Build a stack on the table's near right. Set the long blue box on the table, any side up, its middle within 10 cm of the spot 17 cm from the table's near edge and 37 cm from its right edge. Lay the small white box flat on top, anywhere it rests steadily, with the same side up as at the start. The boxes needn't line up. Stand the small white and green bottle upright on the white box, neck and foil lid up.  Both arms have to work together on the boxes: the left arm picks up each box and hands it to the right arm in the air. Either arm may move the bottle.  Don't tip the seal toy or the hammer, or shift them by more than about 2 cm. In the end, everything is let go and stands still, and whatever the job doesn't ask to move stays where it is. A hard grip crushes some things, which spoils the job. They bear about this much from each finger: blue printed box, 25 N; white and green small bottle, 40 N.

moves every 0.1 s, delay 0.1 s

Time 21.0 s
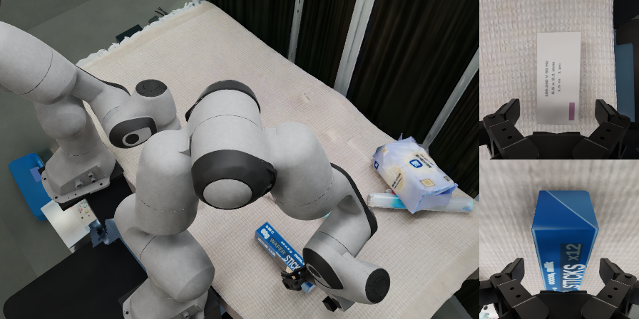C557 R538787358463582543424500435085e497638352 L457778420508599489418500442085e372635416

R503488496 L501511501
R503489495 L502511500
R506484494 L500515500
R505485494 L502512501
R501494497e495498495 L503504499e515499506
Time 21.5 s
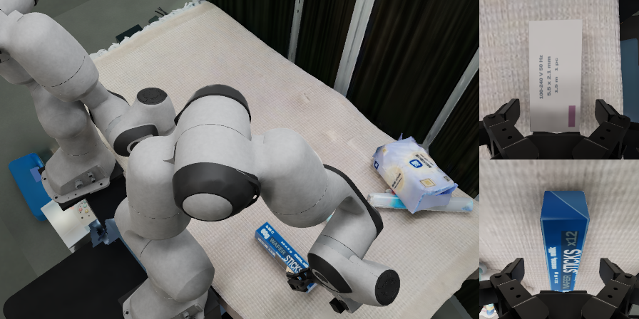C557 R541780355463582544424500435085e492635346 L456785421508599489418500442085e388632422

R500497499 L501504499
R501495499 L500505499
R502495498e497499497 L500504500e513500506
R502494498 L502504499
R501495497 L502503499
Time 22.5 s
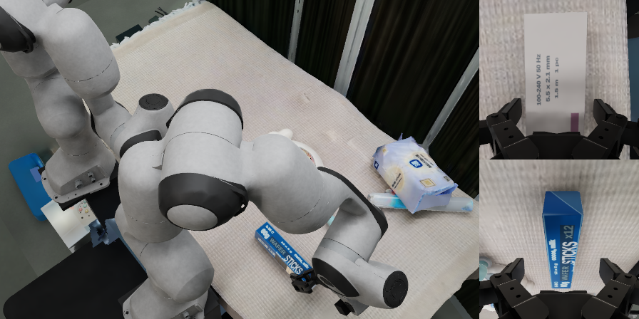C557 R542775353463582544424500435085e488634343 L456789420508599489418500443076e402632429

L501499500499500500460
L501499500499500500460
L501500499500500500460
L501500499500500500460
L500500500500500500460
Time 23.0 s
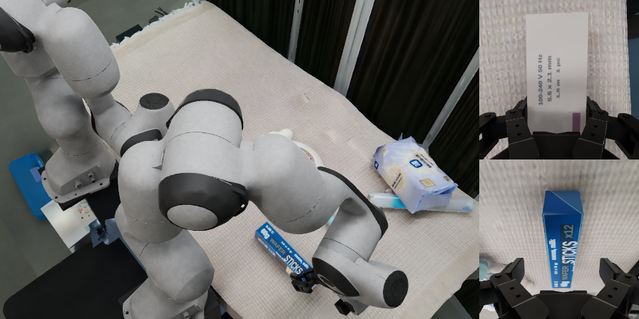C557 R542775353463582544424500435085e488634343 L457789420508599489418500443055e402632429

hold
hold
hold
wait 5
R497493505 L500490499
R494486511 L500480499
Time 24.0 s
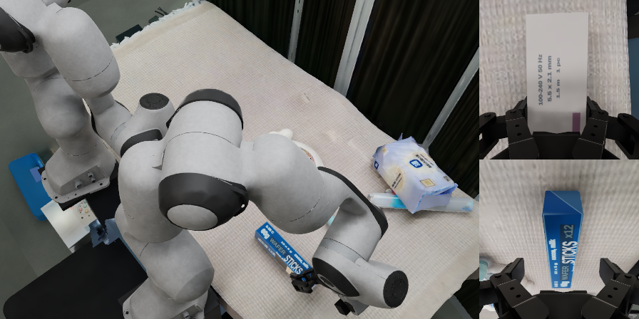C557 R542775353462582543424500435085e486633341 L457789420508599488418500443055e398633427

R487473523500501499500 L500461501
R482466529500502499500 L498451501
R479464534 L507446498
R480465535500502500500 L515446498501498501490e434538463
R482472531 L525461496e487514482
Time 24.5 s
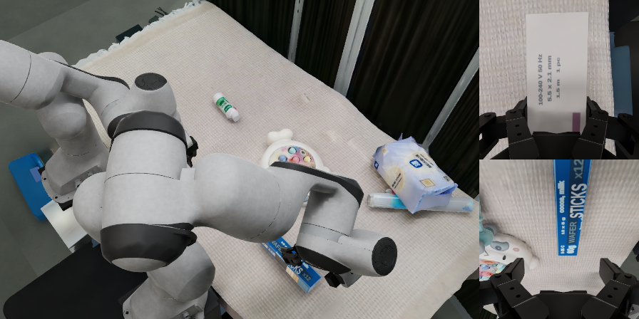C557 R535760367463582545423500436085e468631327 L459768419509599488418501443055e361641409

R484476526 L530479495
R485480522500502499500 L532489495
R485480523 L534491493
R485481524 L534496493
R486482525500501500500 L535500492501498500490
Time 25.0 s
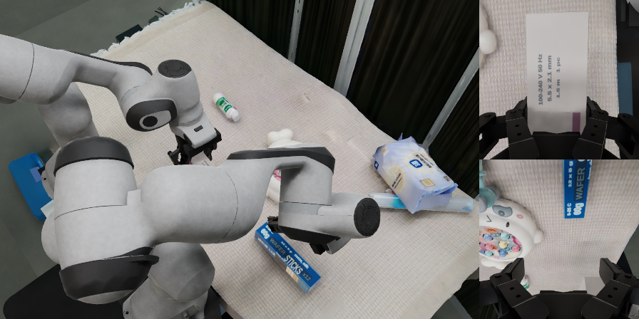C557 R528748380464582545422500438085e454633318 L475758415508599488419500442055e366641405

R492490516 L523501497
R494493510 L522500496
R495495507 L526500495
R493492512500501500500 L538499491
R495494509 L525500496
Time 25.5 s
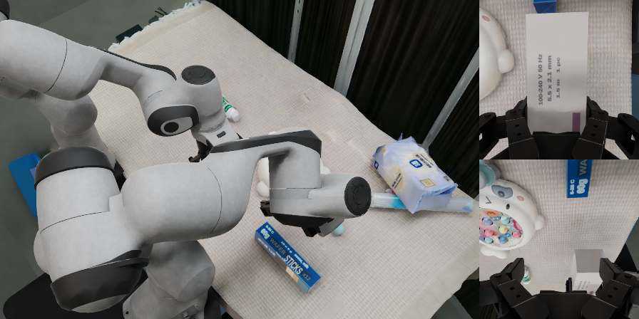C557 R523743388464582545421499439085e450635316 L491757411509599488420500441055e382636408

R498498503 L520501498
L518501496501499500490
L525500493
L521500497
L515501499
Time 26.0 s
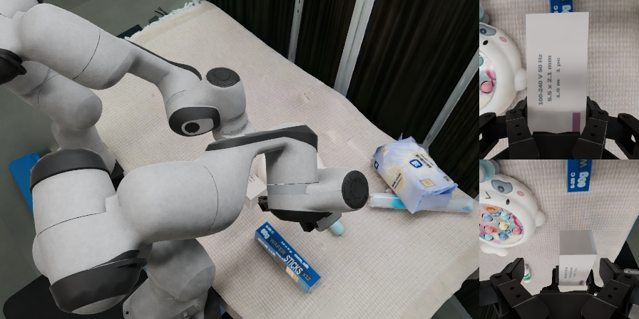C557 R523742389464582545421499439085e449635315 L501757409508599488420499440055e395634414

L508501497
L507500498
L507501500
L509500499501499500490
L508500499
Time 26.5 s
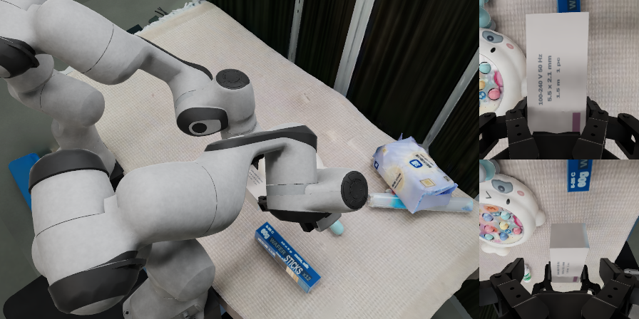C557 R523742389465582545421500439085e449635315 L505757408508599488420500440055e400634418

L508500498
L508500498
L506500499
Re498499505 L502500500
Re498499505
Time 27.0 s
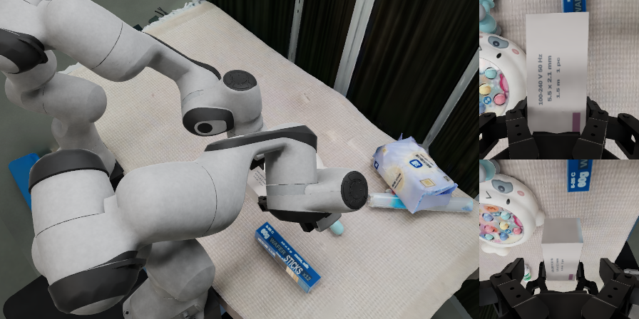C557 R523742389465582546421500439085e449635315 L508757407508599489420500440055e403634420

hold
hold
hold
hold
hold
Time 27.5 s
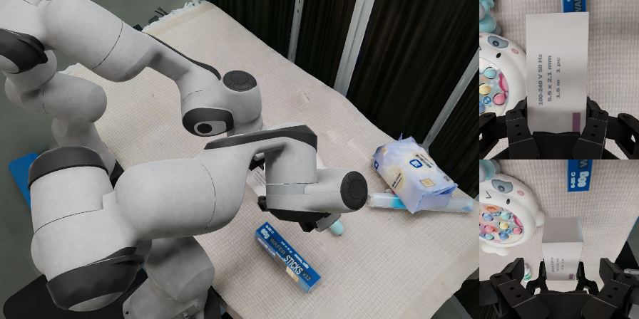C557 R523742389465582546421500439085e449634316 L508757407508599489420500440055e403634420

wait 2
R497508504
R493515507
R491521511
R492519510
R495515509
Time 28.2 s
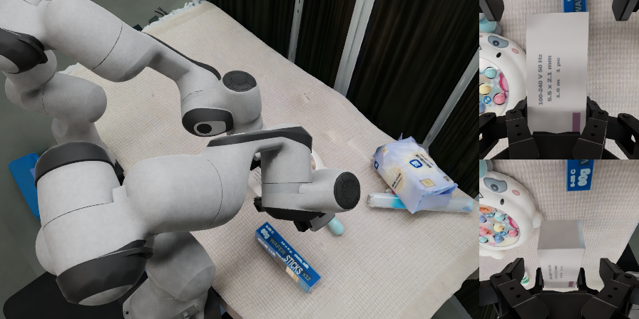C557 R520749392464582545421499439085e451634318 L508757407508599489420500439055e403634420

R496512507
R496509506
R497505503
R498504503
R498505503
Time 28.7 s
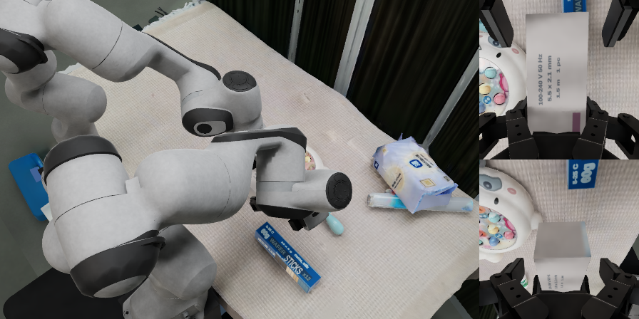C557 R518753394464582545421499439085e454633320 L508757407508599489420500439055e403634420

R497507504
R497508504
R498507504
R499504503
R499502501500501500460
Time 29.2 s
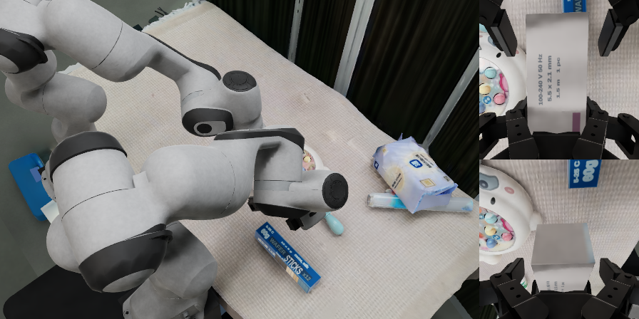C557 R517756396464582545421499439085e456632321 L508757407508599489420500439055e403634420

R500500500500501500460
R500500500500501499460
R500500500500501499460
R499500500500500500460
R499499500500500500460
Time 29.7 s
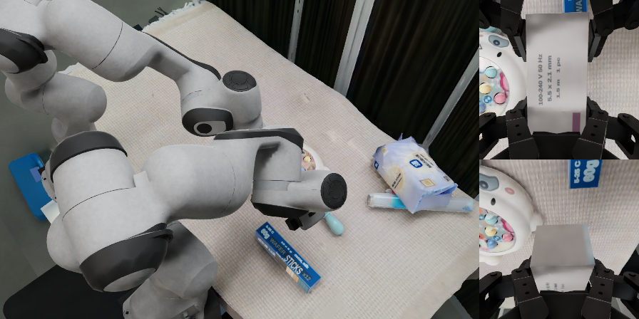C557 R517756396465582545420500439055e457632321 L508757408509599489420500439055e403634420

R500499501500500500460
R500499501500500500460
hold
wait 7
L500500500499500500530
L500500500499500500530
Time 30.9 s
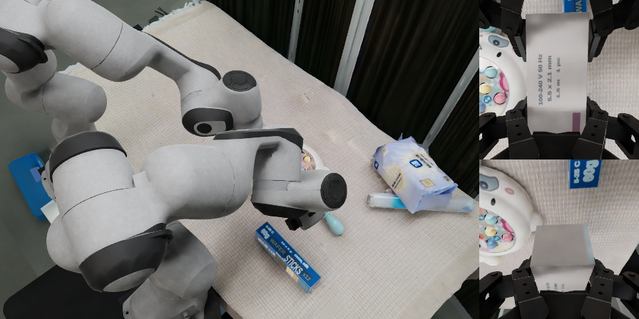C557 R517756396465582545420500439055e456632321 L508757408508599489420500439055e403634420

L500500499500500500530
R501501498 L500501503501500500522
R501502497 L500501504501500500514
R500502498 L500501503500500500505
hold
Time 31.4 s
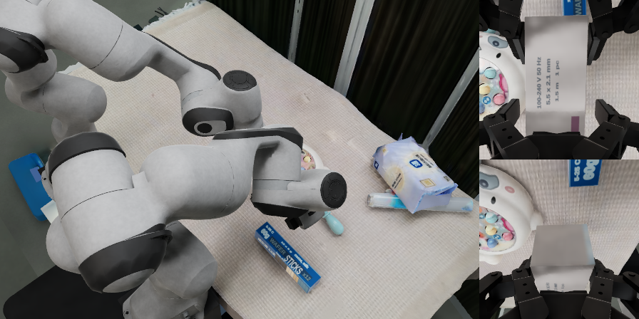C557 R517756396465582545420500440055e456632321 L508757407508599489421500439085e403633420

hold
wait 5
R506500493 L494500508
R511500486 L488500516
R516501477 L482500525501500500500
R517501473 L480499528
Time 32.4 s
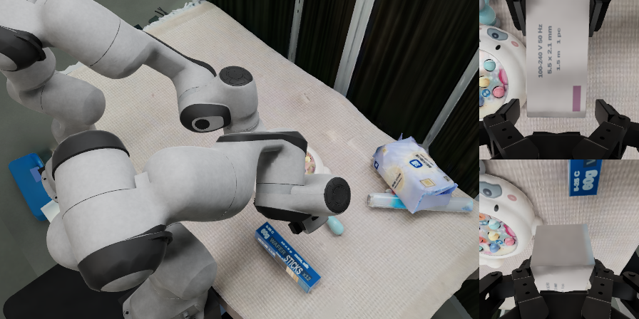C557 R520756392466582545420500440055e457632321 L505758412508599488421499439085e401633420

R516501474 L480498527501500501500
R516501473500498500490 L485500530503500503500
R514502471 L491502534505500505500
R515504469500498501490 L494502536507501505500
R515504469500498501490 L496502536508501506500
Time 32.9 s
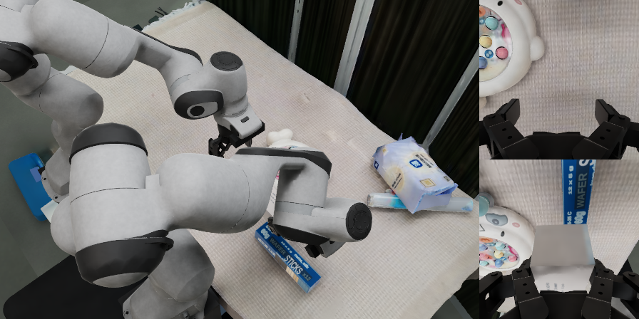C557 R529758377465582545421500438055e461631324 L497759430503600496420500440085e397634416

R515504471500497501490 L498503535509501506500
R515504470 L499504536509500507500
R508502481 L500502521505500504500
R507508485500499500490 L500503521505500504500
R507515487 L499505526507500505500e514499514
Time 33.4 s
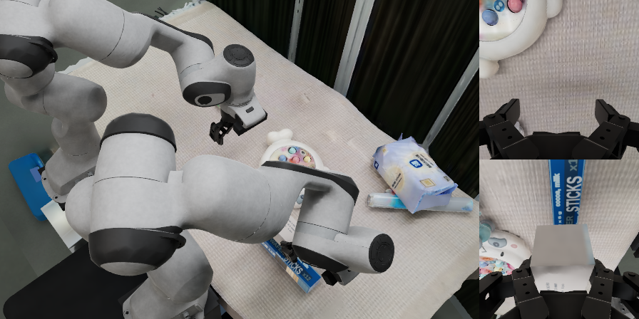C557 R534760365463582544423500436055e467631327 L496760444495600507419500441085e403634419

R511521479 L498508538509500507500e520500518
R508512488 L501504523504500504500
R504507497 L501505521505500504500
R502507501500499500490 L498508524508500506500
R502513496 L498512537510500507500
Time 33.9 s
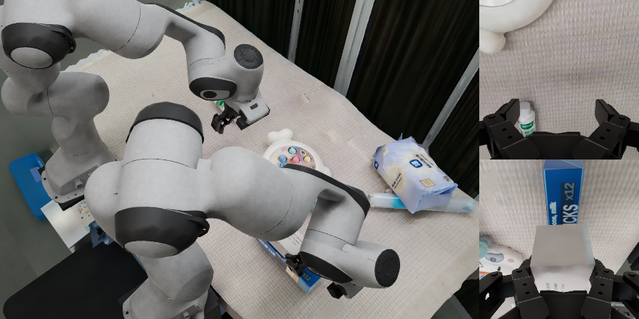C557 R537767359463582543424499435055e475631333 L495764459485597521419500441085e410635422

R502509498 L500506524505500504500
R502502501 L500508519505500504500
R501498501 L500512523506500505500
L498517537509500507500
L500511521505500504500
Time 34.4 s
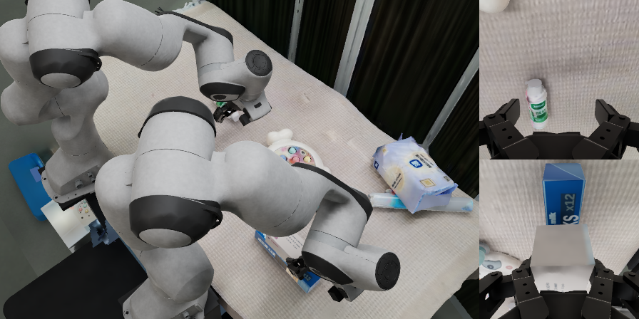C557 R538770358463583542424499435055e479631336 L495770475477592532419500442085e421641416

R499498501 L501509514504500503479
L500510516504500503479
L498513524505500504483
L500511517504501503492
L501507511503500503500
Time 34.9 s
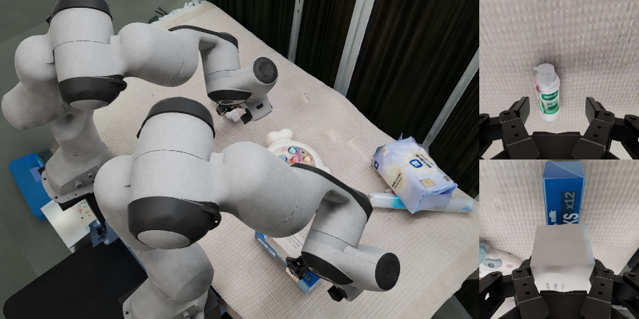C557 R538770359463582543424499435055e478631335 L495775482473588538418500442064e429648411

L501504507
L500505507
L499504506501500501500
L499505508
L500505508502500502500
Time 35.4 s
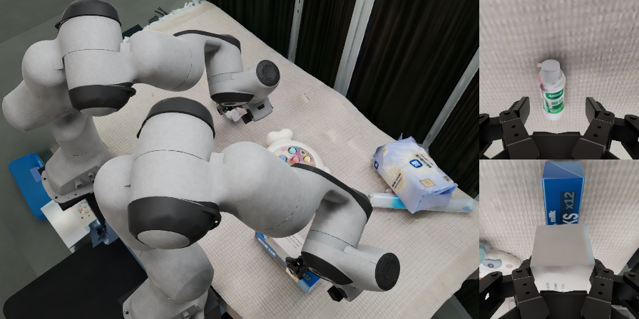C557 R538770359462582543424499435055e478631335 L495777486471587541418500442064e433651410

L500505506
L500505507502500502500
L499504505e505508494
L500502503
hold
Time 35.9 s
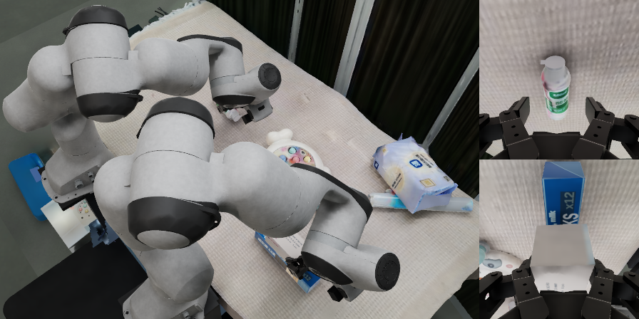C557 R538770359463582543424499435055e478631335 L494779489469585543418500443064e436654409

hold
hold
hold
hold
hold
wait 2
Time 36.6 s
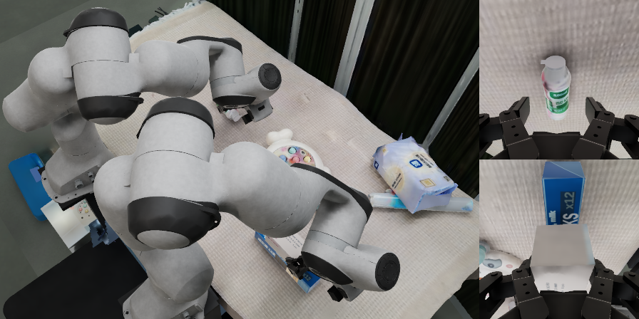C557 R538770359462582543424499435055e479631335 L494779489469585543418500443064e436654408

hold
R500504500
R500508500
R500510500
R500509500
R501507501
R501508501
R501509500
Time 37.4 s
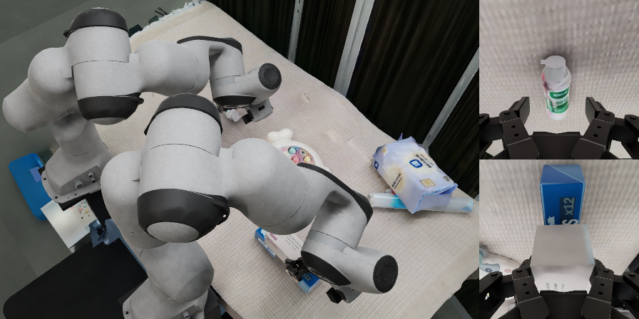C557 R538773358462582543424499435055e481632338 L494779489469585543418500443064e436654408

R501506500500500500530
R501502501501500500530
R501500501501500500530
R500500500500500500523
R501501499500500500515
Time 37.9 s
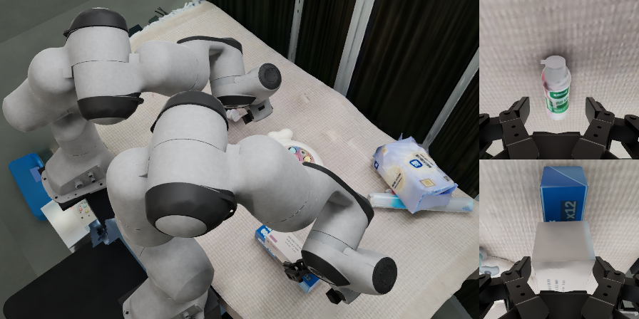C557 R538774359462582543424499435075e484632340 L494779489469585543418500443064e436654408

R500501499500500500506
hold
hold
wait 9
R504492496 L498506504500499500500
R508484491 L495513509
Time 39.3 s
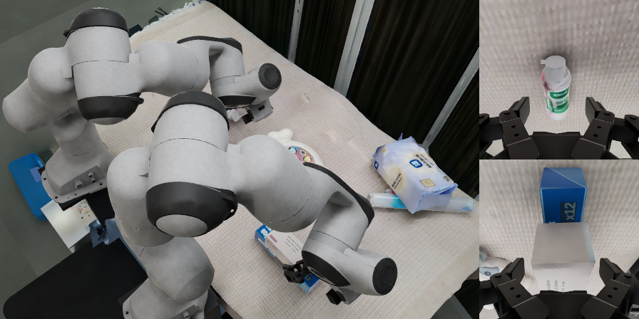C557 R538774358462582543424499435085e483632339 L494779489469585543418500442064e437655408

R512473486 L493520513
R513469483 L493523513500499499500
R512470483 L494522510
R511472485 L496516507
R509476487 L498511504
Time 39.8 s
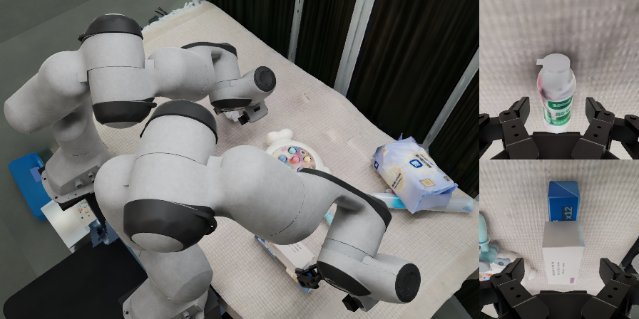C557 R545762351463582543424500435085e478631334 L491788495468585543419500441064e442659409

R508480489 L499507502
R506484491 L499506502
R504487493 L499506503
R502492496 L499504501
R501493496 L500502500
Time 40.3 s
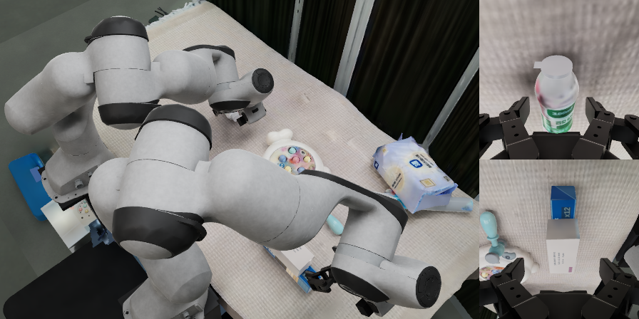C557 R549753347463582543424500435085e476631332 L490791496468585543419500441064e444661410

R501494496
R502492495
R502492495
R501492496
R502492496
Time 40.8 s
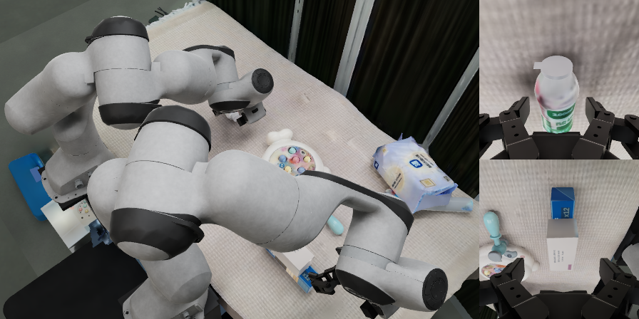C557 R550751345463582543424500435085e475631331 L490791496468585543419500441064e444661410

R501494496
R500497497 L500500500500500500460
R498499499 L500500500500500500460
L500500500500500500460
L500500500500500500460
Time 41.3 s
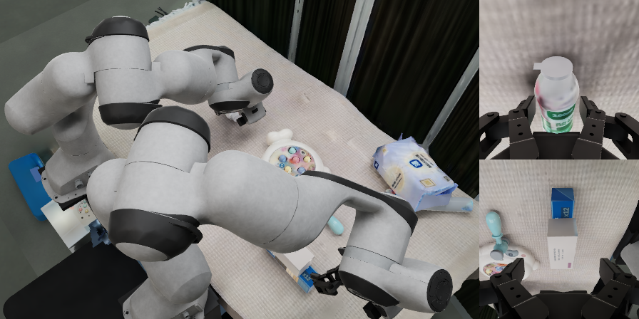C557 R551749344462582543424500435085e475631331 L490792496469585543419500441046e444661410

L500500500500500500460
L500500500500500500460
L500500500500500500460
L500500500500500500460
hold
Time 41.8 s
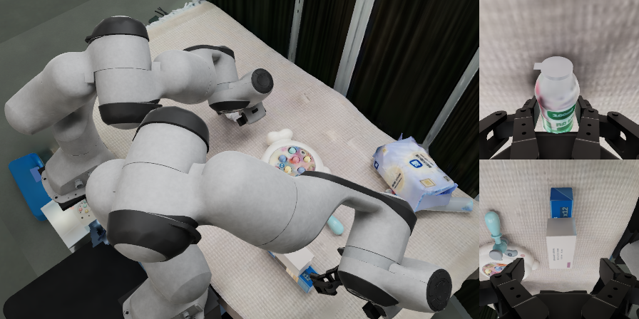C557 R550749344462582543424499435085e475631331 L490792496469585543419500441040e443659410

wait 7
L501489498
L503478496
L506460487498501500490
L508451479496501499490
L511455465490502497490
L512464456486504495490
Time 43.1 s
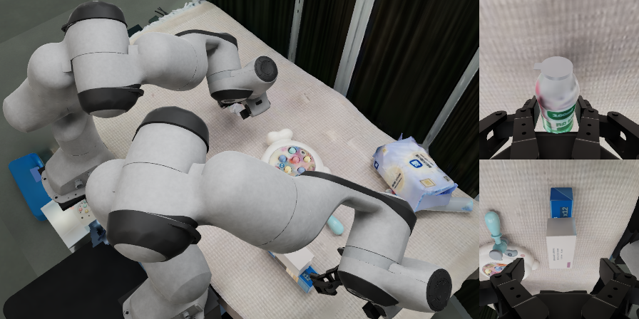C557 R550749344462582543424499435085e475631331 L494777489471587539418499442040e434651411

L511476459487504496490
L508480467490503497490e477484511
L509483471491503497490
L507488477493502497490
L506488477492502498490
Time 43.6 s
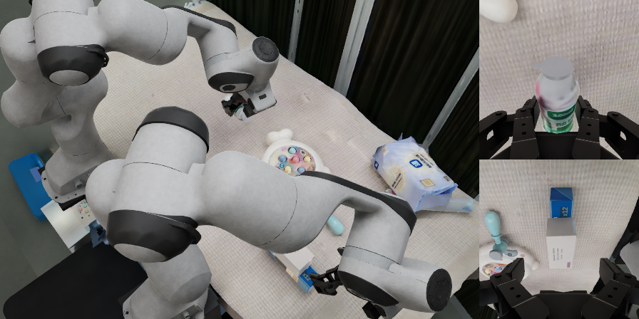C557 R550749344462582543424499435085e475631331 L500765471480596522415494448040e420639420

L507487476491503498490
L511483466489503496490
L507488477492502498490
L505491478493502498490
L508490472492503497490
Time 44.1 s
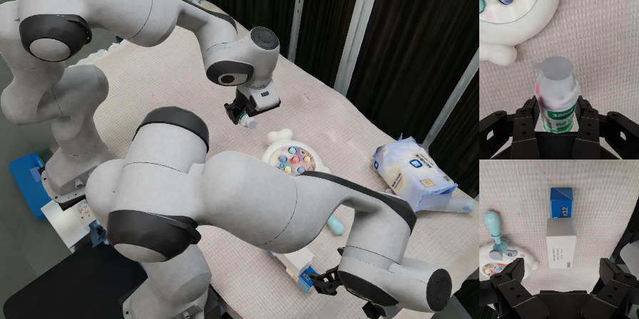C557 R550749344462582543424499435085e475631331 L503759458485599507412491453040e413634430

L512486462488503496490
L507491477492502497490e494497508
L507494479492502498490
L509493470491503497490
L512491463489503496490
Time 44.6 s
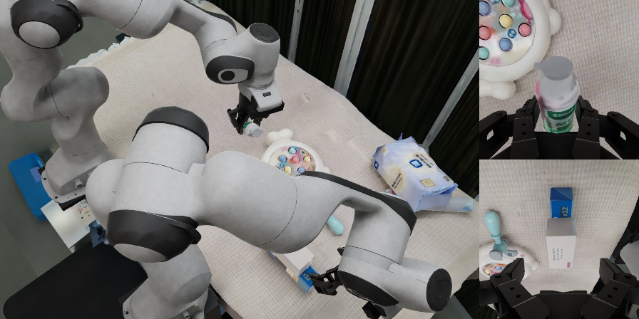C557 R550749344462582543424499435085e475631331 L508755444491599493410489459040e410633434

L508493476492502497490
L507495477491503497490
L510495471490503496490
L513494462488503496490
L509497475493502497490
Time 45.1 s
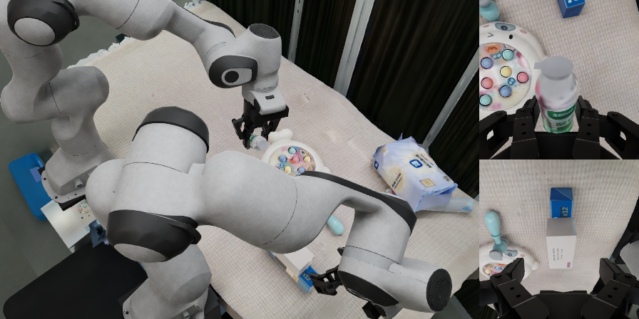C557 R550749344462582543424499435085e475631331 L512751429497597476407488465040e410633435

L508499478493503497490
L510497471490503496490
L513497463487504496490
L509500476493503498490
L509501476493502498490
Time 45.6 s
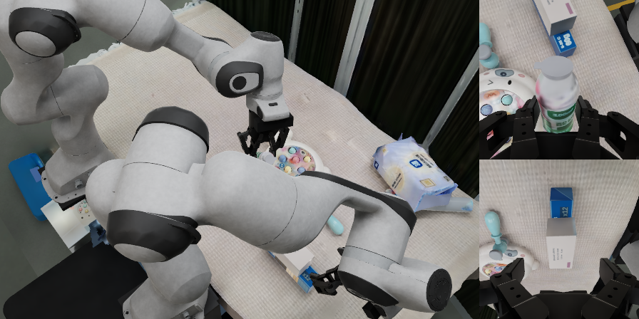C557 R550749344462582543424499435085e475631331 L517750413501592460405489472040e413634428

L510499471490503496490
L512500463487504495490
L509503476493502497490
L510501475492502497490e509508482
L511499471490503496490e510509482
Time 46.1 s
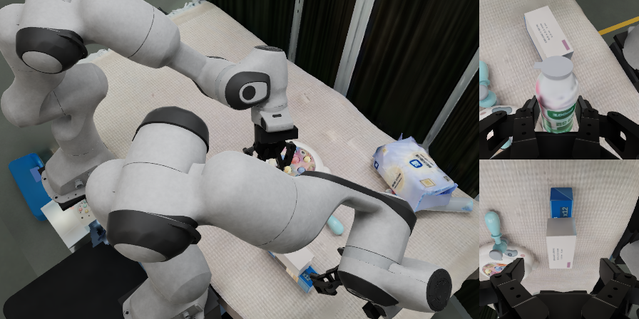C557 R550749344462582543424499435085e475631331 L521750401504585447403490477040e416637422

L513501463487504495490
L509504475493503497490
L510500477492502497490
L511498472490503496490
L513501462487504495490
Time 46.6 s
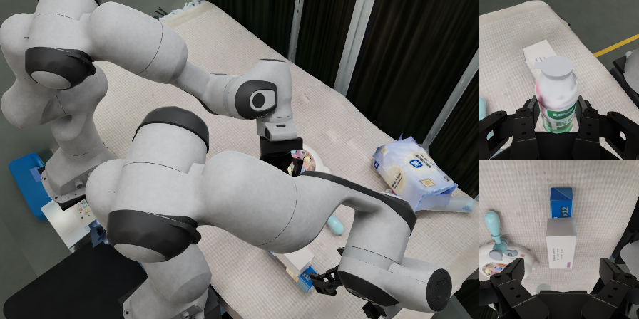C557 R550749344462582543424499435085e475631331 L525750387506575434402493484040e421641416

L510505474493503497490
L510501478493502497490
L509496478491502497490
L509500474491503497490
L508505479494502497490
